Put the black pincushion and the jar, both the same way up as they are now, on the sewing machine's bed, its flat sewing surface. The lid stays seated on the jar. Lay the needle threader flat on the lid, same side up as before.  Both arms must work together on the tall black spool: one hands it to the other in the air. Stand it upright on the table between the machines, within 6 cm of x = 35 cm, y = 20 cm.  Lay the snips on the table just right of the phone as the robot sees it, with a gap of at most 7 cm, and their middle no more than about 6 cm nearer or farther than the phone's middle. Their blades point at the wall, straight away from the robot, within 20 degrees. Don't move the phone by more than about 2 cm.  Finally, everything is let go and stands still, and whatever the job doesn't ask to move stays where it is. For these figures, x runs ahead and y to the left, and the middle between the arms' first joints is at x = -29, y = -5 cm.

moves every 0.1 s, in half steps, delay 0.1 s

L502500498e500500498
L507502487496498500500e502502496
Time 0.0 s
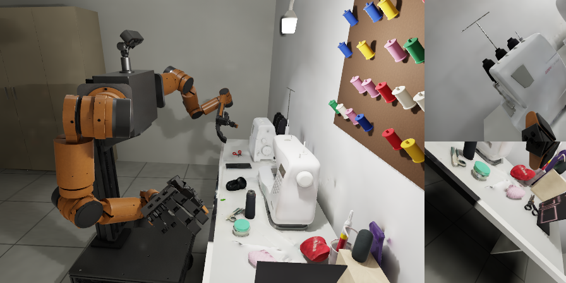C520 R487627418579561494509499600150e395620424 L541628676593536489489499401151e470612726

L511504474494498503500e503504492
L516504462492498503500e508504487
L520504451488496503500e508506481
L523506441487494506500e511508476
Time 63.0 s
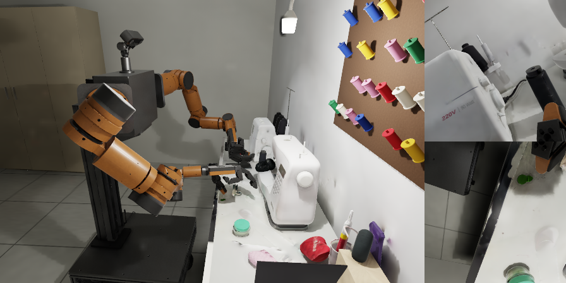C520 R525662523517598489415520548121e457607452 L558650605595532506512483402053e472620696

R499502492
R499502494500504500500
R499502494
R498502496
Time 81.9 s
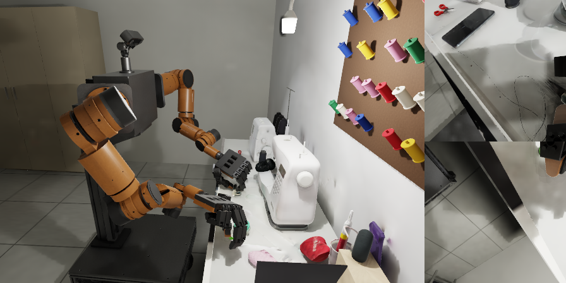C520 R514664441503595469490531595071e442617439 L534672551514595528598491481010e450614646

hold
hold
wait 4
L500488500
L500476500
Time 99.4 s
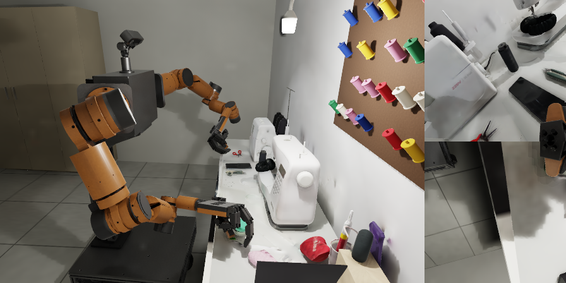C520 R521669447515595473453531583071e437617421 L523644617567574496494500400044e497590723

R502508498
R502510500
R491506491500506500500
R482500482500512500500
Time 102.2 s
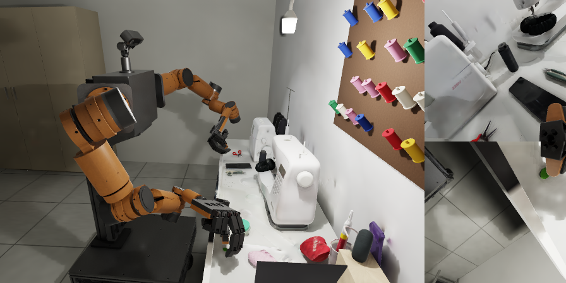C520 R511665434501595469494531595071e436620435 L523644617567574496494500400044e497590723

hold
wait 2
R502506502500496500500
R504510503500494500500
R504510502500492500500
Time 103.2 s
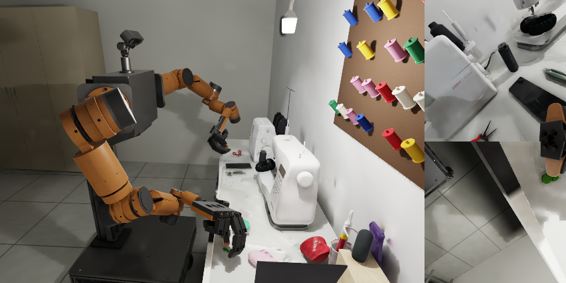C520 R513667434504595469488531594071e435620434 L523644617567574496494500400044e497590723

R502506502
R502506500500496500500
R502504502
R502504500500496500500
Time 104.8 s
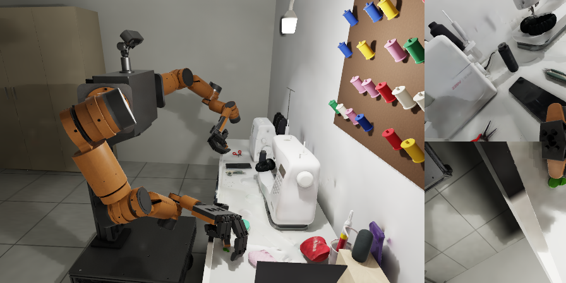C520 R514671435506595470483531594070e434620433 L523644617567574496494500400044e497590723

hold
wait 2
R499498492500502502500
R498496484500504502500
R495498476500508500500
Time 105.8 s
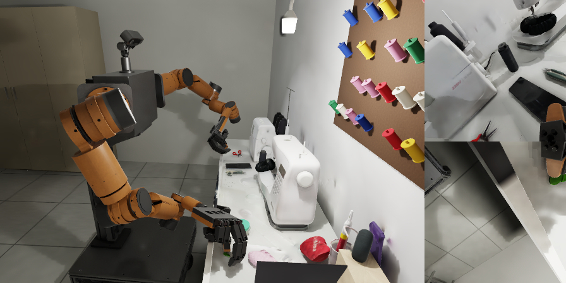C520 R513670428503595469492531595071e435620432 L523644617567574496494500400044e497590723

R495500474500508500500
R495500472500508500500
R495500472500506500500
R495500472500506500500
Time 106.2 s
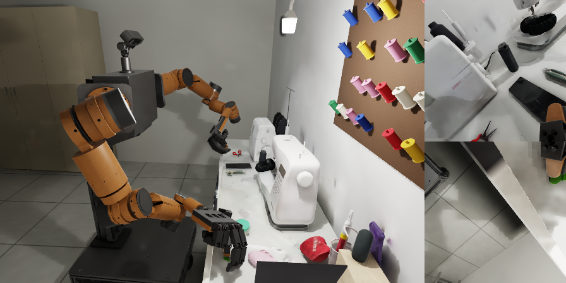C520 R512670423501595469498531595071e435620431 L523644617567574496494500400044e497590723

R495500472500508500500
R495500472500508500500
R496500480
R498500480498504502500
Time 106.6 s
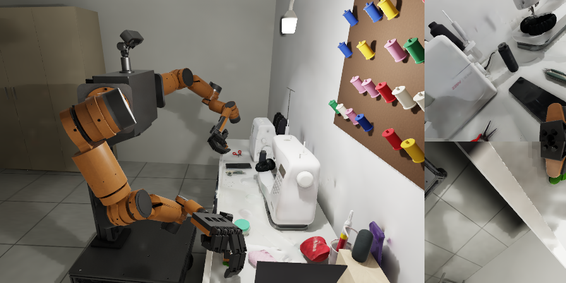C520 R511670417499595469503531595071e435619429 L523644617567574496494500400044e497590723

R497500474
R497500472500504500500
R494500470e487502490
R495500472500504500500e487502490
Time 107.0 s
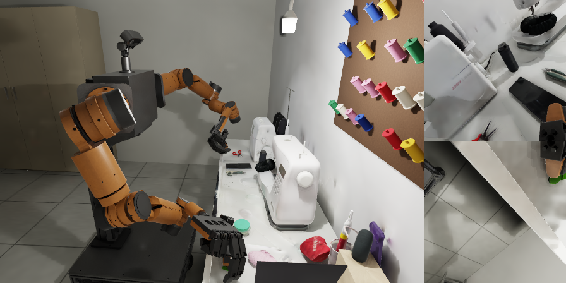C520 R510670412498595469505531595071e435619426 L523644617567574496494500400044e497590723

R495502472
R497500472500504500500
R495500478
R497502478
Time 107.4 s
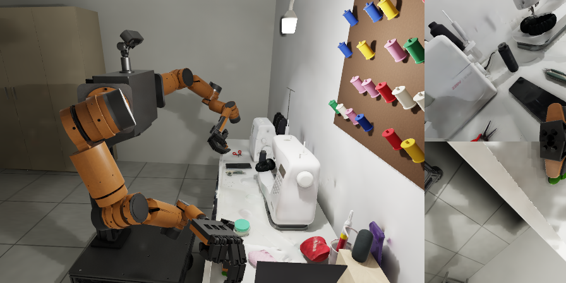C520 R509670406497595469507531595071e433619423 L523644617567574496494500400044e497590723

R497502472
R496500470
R497500472
R497500472
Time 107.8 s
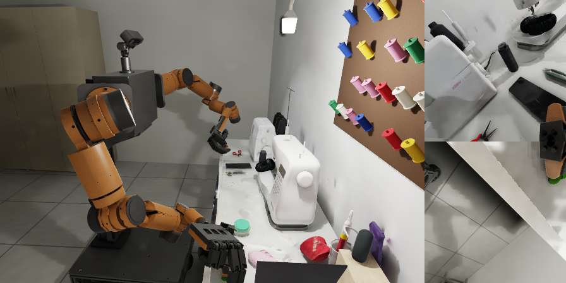C520 R509670401497595469508531595071e432619419 L523644617567574496494500400044e497590723

R496500470
R496500470
R497500478
R497500478
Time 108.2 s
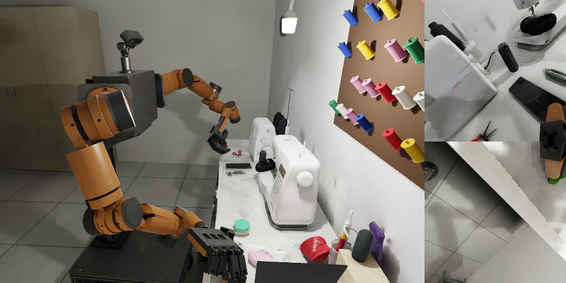C520 R508670395497595469508531595071e430618414 L523644617567574496494500400044e497590723

R497500474
R495500472
R494500470
R496500470
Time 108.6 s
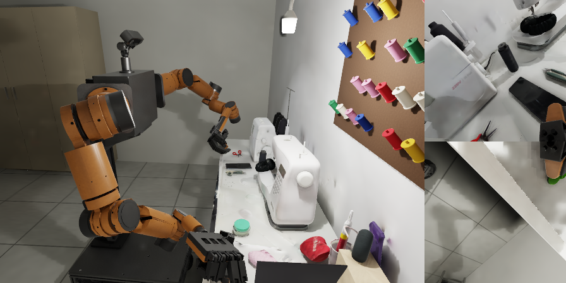C520 R507670390497595469508531595071e429617411 L523644617567574496494500400044e497590723

R497500472
R497500472
R497500478
R497500478
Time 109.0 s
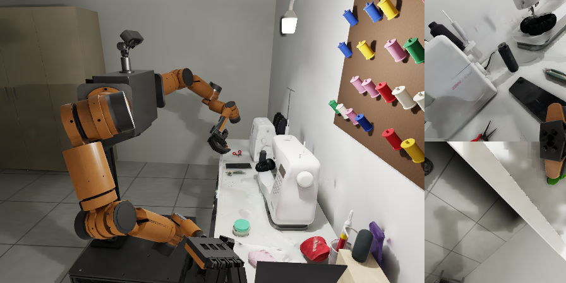C520 R507670384497595469508531595071e428615407 L523644617567574496494500400044e497590723

R497500474
R496500470
R496500470
R497500472
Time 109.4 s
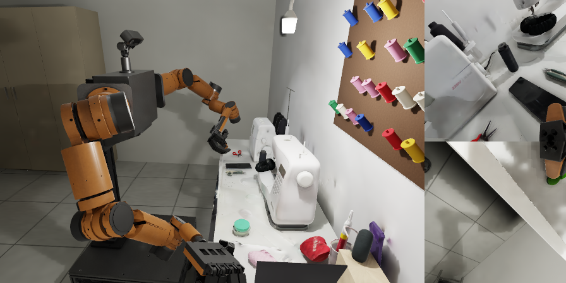C520 R506670378497595469508531595071e426614403 L523644617567574496494500400044e497590723

R497500472
R497500472
R495500478
R495500478
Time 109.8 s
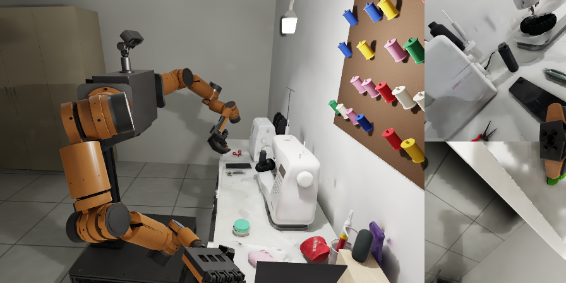C520 R506670373497595469508531595071e425613400 L523644617567574496494500400044e497590723

R497500474
R496500470
R496500470
R496500470
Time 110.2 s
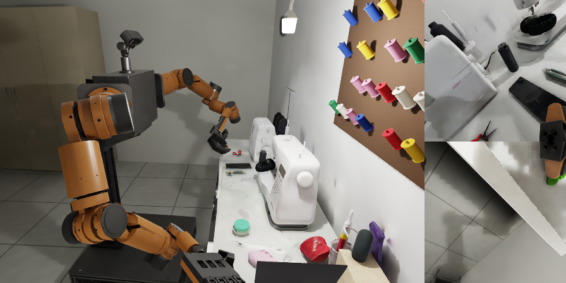C520 R505670367497595469508531595071e424611397 L523644617567574496494500400044e497590723

R497500472
R497500472
R497500476
R497498478
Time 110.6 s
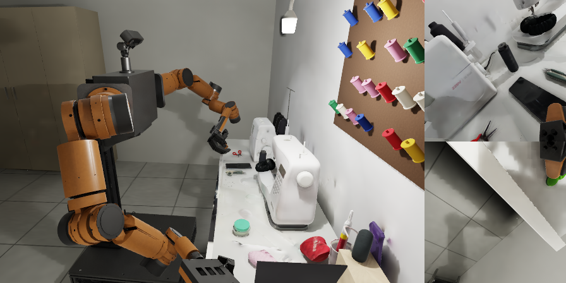C520 R505671362497595469508531595071e423609394 L523644617567574496494500400044e497590723

R497500474
R497500472
R497500476
R499500478
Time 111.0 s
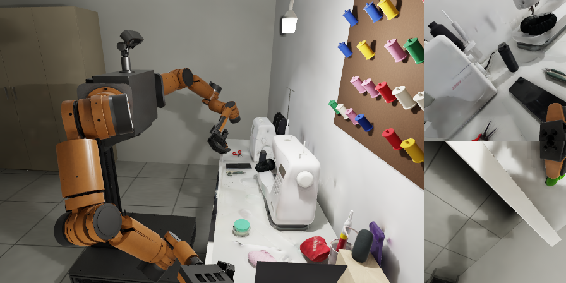C520 R504670356497595469508531595071e422608391 L523644617567574496494500400044e497590723

R500500480
R498500482
R498500484
R498500486
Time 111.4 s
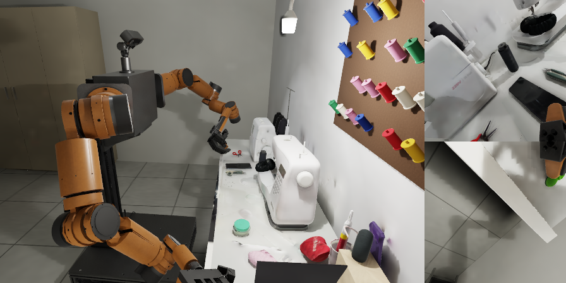C520 R504670353497595469508531595071e422607390 L523644617567574496494500400044e497590723

R498500486
R499500490
R499500492
R499500490
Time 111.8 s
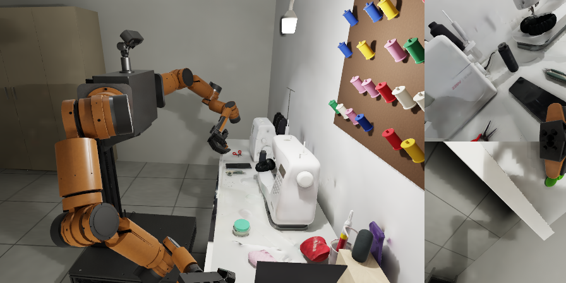C520 R504670350497595469508531595071e421606389 L523644617567574496494500400044e497590723

R499500490
R499500492
R499500492
R499500492
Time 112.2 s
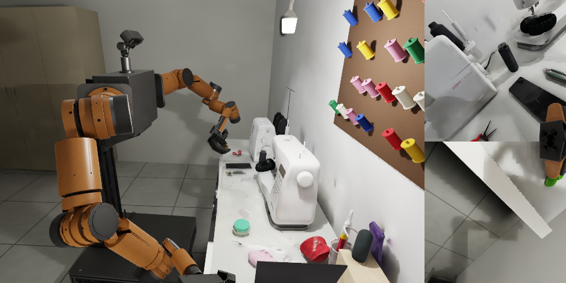C520 R504670348497595469508531595071e421605388 L523644617567574496494500400044e497590723

R499500494
R500500496
R500500496
R499500494
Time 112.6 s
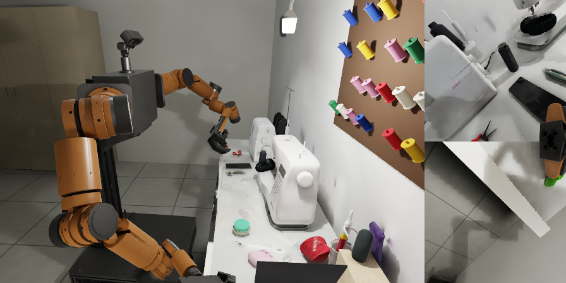C520 R504670347497595469508531595071e421605388 L523644617567574496494500400044e497590723

R499500494
R499500494
R499500494
R497500494
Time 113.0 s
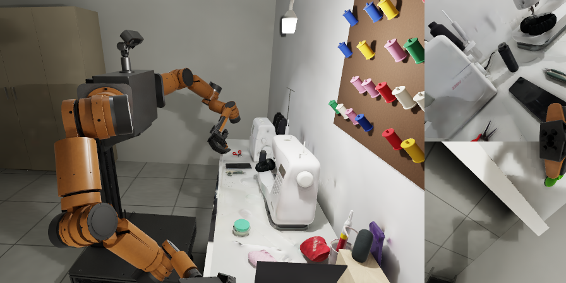C520 R504670346497595469508531595071e421605387 L523644617567574496494500400044e497590723

R498500496
R500500496
R499500494
R500500496
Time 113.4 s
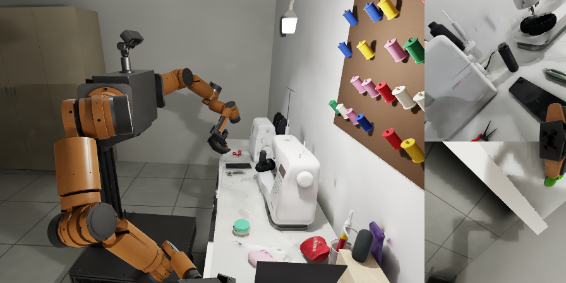C520 R504670345497595469508531595071e421604387 L523644617567574496494500400044e497590723

hold
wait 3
R498500496500508500500
R493500495500516500500
R493500493500522500500
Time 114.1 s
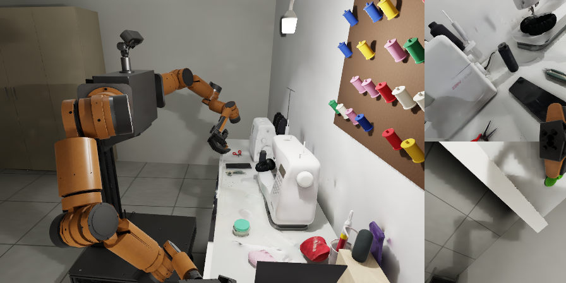C520 R503670344496595469512531594071e422605388 L523644617567574496494500400044e497590723

R491500491500526500500
R491500493502526498500
R493500493502524498500
R495500495500520500500
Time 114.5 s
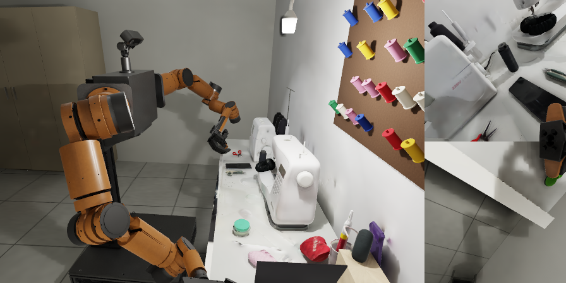C520 R501670342490595471529531590071e428609394 L523644617567574496494500400044e497590723

R498500498500514500500
R500500500500506500500
hold
R504490502500490500500
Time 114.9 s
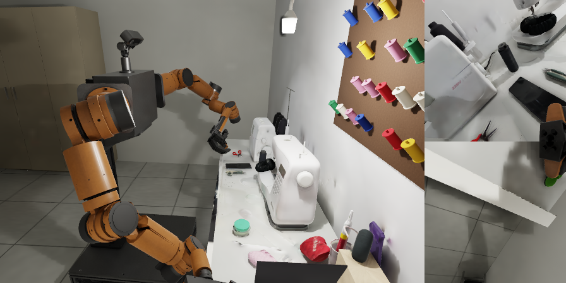C520 R500670341488595471537531588071e431610397 L523644617567574496494500400044e497590723

R508478501500480500500
R506484499500474500500
R508492499500468500500
R504496498500482502500
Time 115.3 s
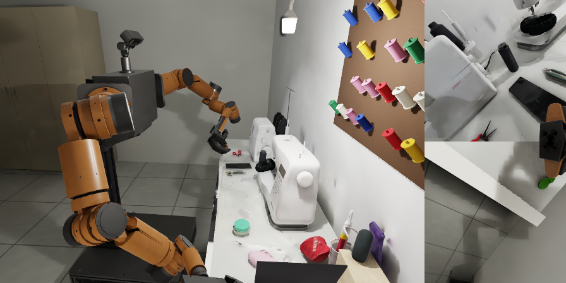C520 R502667342493595470522531593071e425606390 L523644617567574496494500400044e497590723

R502496496500484502500
R508494501500474500500
R504496498498480500500
R504498498498482500500
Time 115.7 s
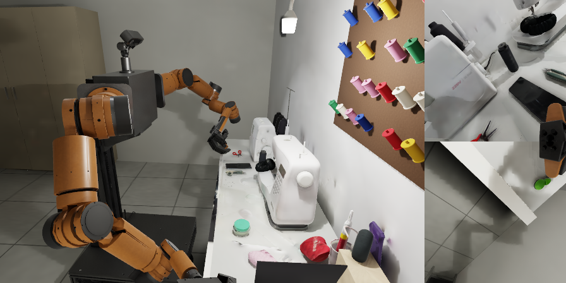C520 R504666342498595469507531595071e419601383 L523644617567574496494500400044e497590723

R506496499500478500500
R504494498500480502500
R502496498498488502500
R502498500498488500500
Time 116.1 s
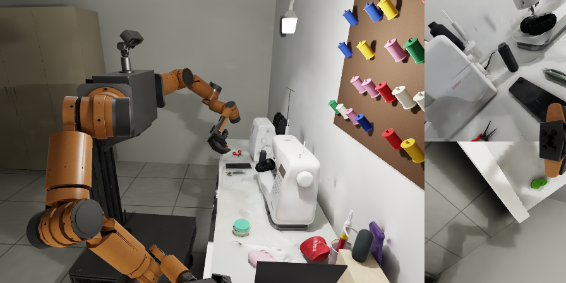C520 R505666342502595469493531595071e416596378 L523644617567574496494500400044e497590723

R504498500500484500500
R504498498500486500500
R502496500500488500500
R502496500500488502500
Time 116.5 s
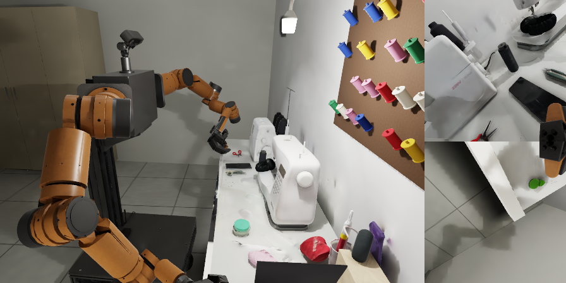C520 R506665342506595470484531594071e415592375 L523644617567574496494500400044e497590723

R504498498498488500500
R504498498498488500500
R502498500500488502500
R502498500500488500500
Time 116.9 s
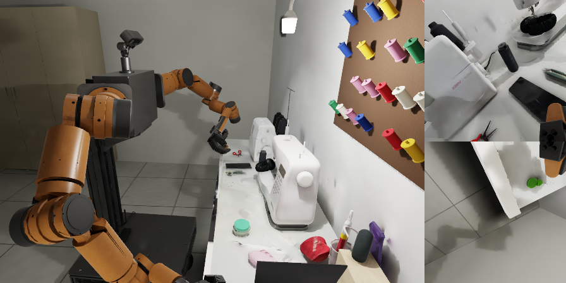C520 R507665342508595470475531592071e414589373 L523644617567574496494500400044e497590723

R502498500500488500500
R502498498498492500500
R502498498498492500500
R504498500500490500500
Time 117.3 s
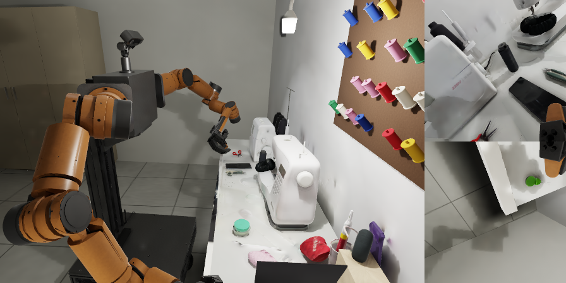C520 R508664342511595471468531589071e414586371 L523644617567574496494500400044e497590723

R504498500500490500500
hold
hold
hold
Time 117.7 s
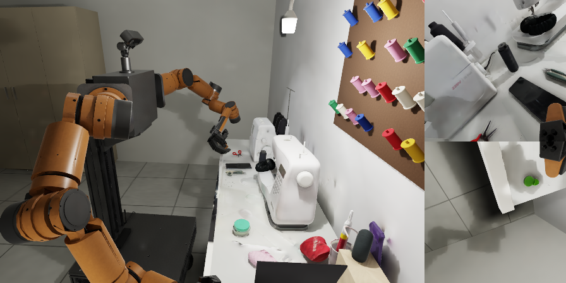C520 R508664342512595471463531588071e414584370 L523644617567574496494500400044e497590723

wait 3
R496508497500490500500
R491514495500480500500
R489518491498478502500
R487520492498476502500
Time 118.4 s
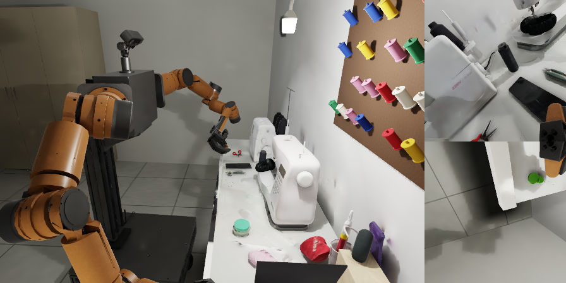C520 R507666342515595474454530584071e414583370 L523644617567574496494500400044e497590723

R491514495498484500500
R496510497498492500500
R500510498
R500510498
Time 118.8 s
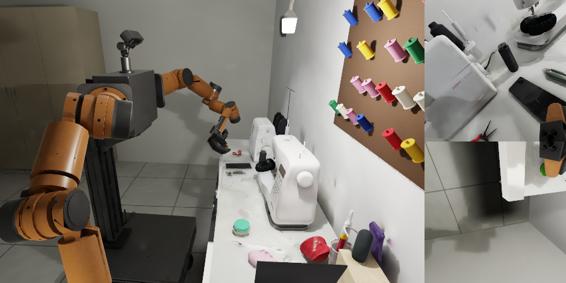C520 R506669341518595475446531578071e414584371 L523644617567574496494500400044e497590723

R498506498500510500500
R496502497500518500500
R494500497502526500500
R492500497502532500500
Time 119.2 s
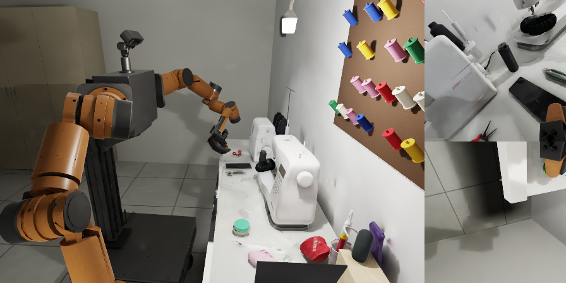C520 R505670339515595472454531583071e414586372 L523644617567574496494500400044e497590723

R492502499502534500500
R492502497502534500500
R494500497502534498500
R494500497502534498500
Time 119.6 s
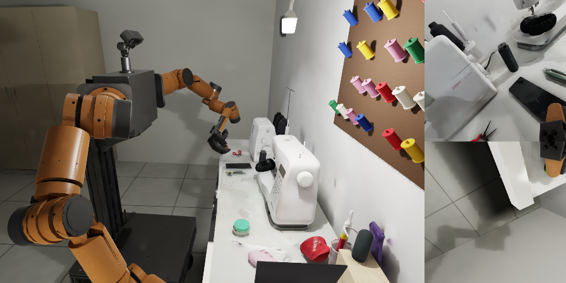C520 R503670338507595469477531592071e413591375 L523644617567574496494500400044e497590723

R494502497502532498500
R494502497502532500500
R494502497502534500500
R496500497500534498500
